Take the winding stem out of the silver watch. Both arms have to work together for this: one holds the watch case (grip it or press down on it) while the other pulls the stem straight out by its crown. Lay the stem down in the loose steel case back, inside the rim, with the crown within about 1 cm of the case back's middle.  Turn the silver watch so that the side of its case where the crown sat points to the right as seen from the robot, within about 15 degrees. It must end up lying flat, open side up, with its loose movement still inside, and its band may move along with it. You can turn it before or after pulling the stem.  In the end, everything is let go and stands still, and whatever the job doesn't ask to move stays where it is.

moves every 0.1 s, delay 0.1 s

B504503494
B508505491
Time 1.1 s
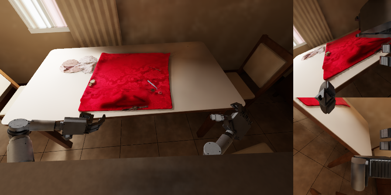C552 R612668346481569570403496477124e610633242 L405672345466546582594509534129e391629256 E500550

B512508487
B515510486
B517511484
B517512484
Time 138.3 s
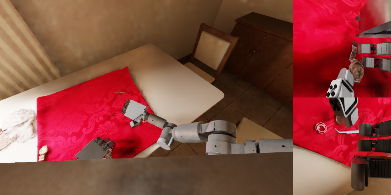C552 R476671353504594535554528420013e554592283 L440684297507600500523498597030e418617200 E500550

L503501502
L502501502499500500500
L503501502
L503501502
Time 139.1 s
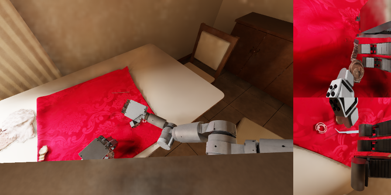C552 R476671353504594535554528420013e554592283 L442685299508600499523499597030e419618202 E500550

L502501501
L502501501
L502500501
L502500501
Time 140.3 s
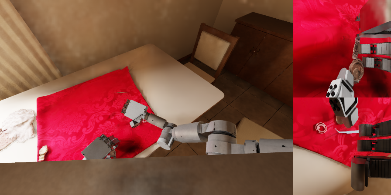C552 R476671353504594535554528420013e554592283 L445686300508600498523500597030e420618204 E500550

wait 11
L501500500
L502500501
L502501501
L501501502501500500500
L501500502
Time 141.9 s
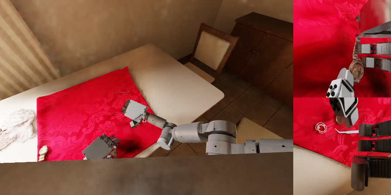C552 R476671353504594535554528420013e554592283 L445687301508600498523500597030e421618204 E500550

L502500501501500501500
L502501501
L502501501
L502501501
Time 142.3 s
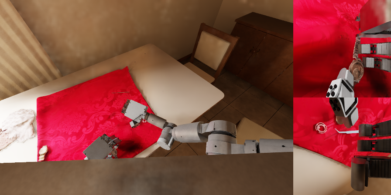C552 R476671353504594535554528420013e554592283 L446687301507600499523499597030e421618205 E500550

L502501501
L500500500
L500500500
hold
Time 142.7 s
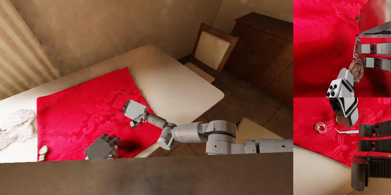C552 R476671353504594535554528420013e554592283 L446687302507600500523498597030e422618205 E500550

hold
L500499500501500504500
L500499500502500508500
L501500499502500509500
L501500499502500509500
L501500500501500504500
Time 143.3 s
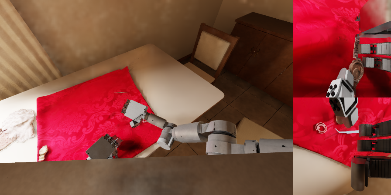C552 R476671353504594535554528420013e554592283 L446687302495600503523499597030e424617203 E500550

hold
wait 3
L500500500
hold
L499501500
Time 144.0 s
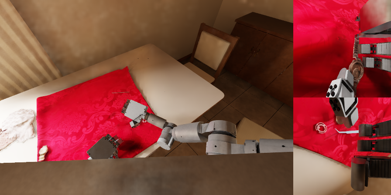C552 R476671353504594535554528420013e554592283 L447687302494600503523499597030e425616203 E500550

hold
hold
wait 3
L500500500500500500508
L500500500500500500508
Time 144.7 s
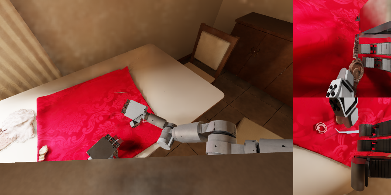C552 R476671353504594535554528420013e554592283 L447687302495600503523498597033e425616203 E500550

L500499500500500500510
L500498500500500500508
L500498500500500500511
L500497500500500500509
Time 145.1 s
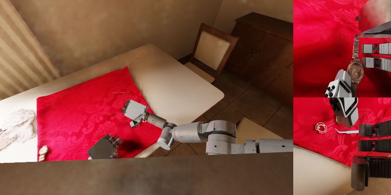C552 R476671353504594535554528420013e554592283 L447687302494600503523498597043e425616203 E500550

L500497500500500500510
L500497500500500500508
L500495500500500500505
L500493500
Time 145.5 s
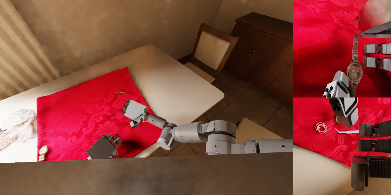C552 R476671353504594535554528420013e554592283 L446686302494600503523498597053e425615202 E500550

L501487500500500500507
L501481500500500500507
L505477502500500500513
L510475506500500500511
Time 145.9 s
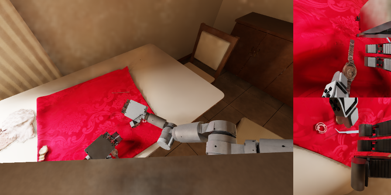C552 R476671353504594535554528420013e554592283 L447678302494600503523498597064e426614200 E500550

L514476509500500500514
L515479510500500500510
L513483509500500501511
L509489506500500501508
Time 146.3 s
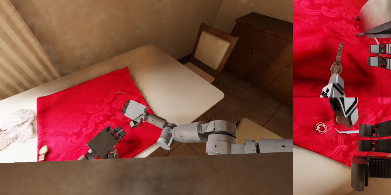C552 R476671353504594535554528420013e554592283 L453669306494600503523499597080e429612199 E500550

L504495503
L501498501
hold
hold
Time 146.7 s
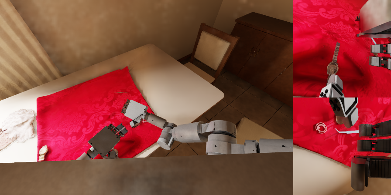C552 R476671353504594535554528420013e553592283 L454668307493600503523499597083e430611199 E500550

B500504506
B500506511
B500508517
B500510519
B500510520
B500510521
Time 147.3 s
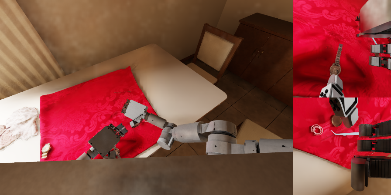C552 R474671352503594535554528421013e553592283 L453668307493600503522499597083e430611199 E500550

B500510522
B500510522
B500510522
B500510522
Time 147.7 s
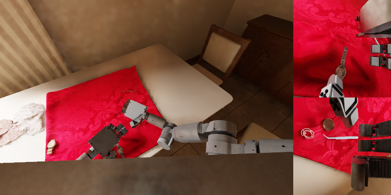C552 R471676356503594535555528421013e551597288 L451673310493600503521499598083e429616202 E500550

B500510522
B500510522
B500510521
B500510521
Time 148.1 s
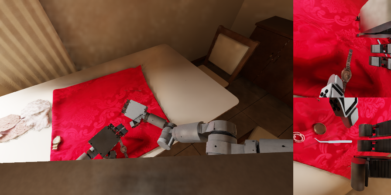C551 R475673355503594535555528421013e554594287 L454670309493600503521499598083e433613200 E500550

B500510522
B501510522
B501511522
B501511522
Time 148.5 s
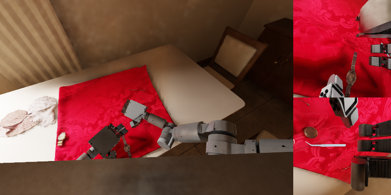C552 R478679354503594535556528422013e558600286 L458676308493600503521499598083e437619199 E500550

B500510522
B500510521
B500510521
B500510522
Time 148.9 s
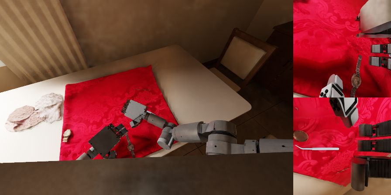C551 R475673356503594535556528422013e554594289 L454670310493600503521499598083e433613202 E500550

B500510522
B501510522
B501510522
B501510522
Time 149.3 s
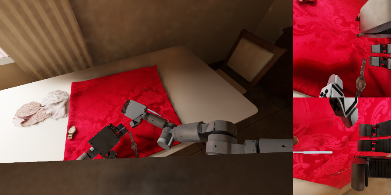C552 R475671356503594535556528422013e554592288 L454669310493600503521499598083e433612201 E500550

B500510521
B500510521
B500510522
B501510522
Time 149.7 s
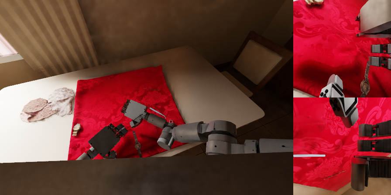C551 R471674357503594535555528421013e550595289 L450671311493600503521499598083e429614203 E500550

B501510522
B501510522
B501510522
B500510522
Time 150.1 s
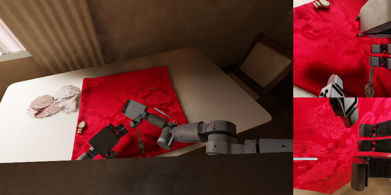C552 R473678357503594535555528421013e552599288 L452675311493600503522499598083e430619202 E500550

B500510521
B500510521
B501510521
B501510522
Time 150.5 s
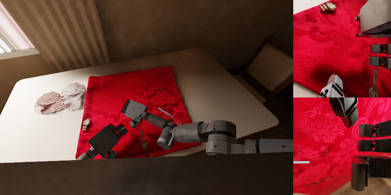C552 R478671351502594535556528422013e558592283 L458668304493600503520499598083e437612196 E500550

B501510522
B501510522
B501510522
B501510522
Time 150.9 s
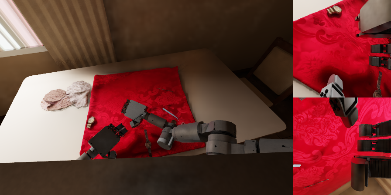C552 R473673353502594535556528422013e553594286 L453670307493600503520499598083e433614198 E500550

B501510522
B500510522
B500510522
B500510521
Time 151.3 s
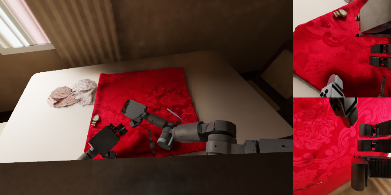C551 R479673353502594535556528422013e559594286 L459671307493600503520499598083e439614198 E500550

B501510521
B501510522
B501510522
B501509522
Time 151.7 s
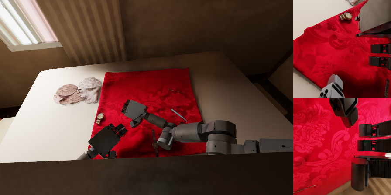C552 R472676352502594535556528422013e552597284 L452673305493600503520499598083e431617197 E500550

B501509522
B501509522
B501510522
B501510522
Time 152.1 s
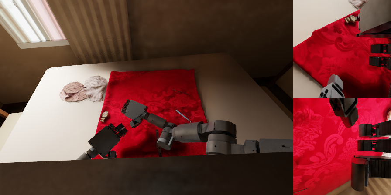C551 R475674356503594535556528422013e555595288 L454671309493600503520499598083e433615201 E500550

B501510521
B501508516
B501505510
B501503505
